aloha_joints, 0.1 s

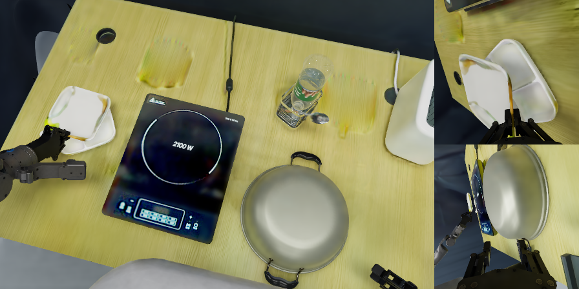R joints -51 102 -31 -98 129 5 63, 213 -303 130, 46 81 -38, -18 -33 -93, 41. L joints -29 95 83 -102 2 4 9, 360 481 75, 71 -6 -70, -70 4 -71, 3. Camera 131 21 884, 34 9 -93, 25 -97 0
[-0.498, 1.665, 1.452, -1.779, 0.032, 0.066, 0.164, 0.05, -0.888, 1.777, -0.543, -1.718, 2.260, 0.093, 1.096, 0.56]

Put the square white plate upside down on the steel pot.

[-0.549, 1.700, 1.388, -1.866, -0.050, 0.099, 0.019, 0.00, -0.888, 1.777, -0.543, -1.718, 2.260, 0.093, 1.096, 0.56]
